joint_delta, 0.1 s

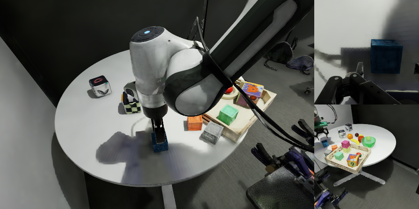R joints 18 38 25 -108 -25 142 -14, 468 421 85, 0 0 -100, -96 29 0, 80. Camera 163 535 554, 65 -26 -71, -44 -90 -8

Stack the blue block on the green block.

R501501500502500497500500
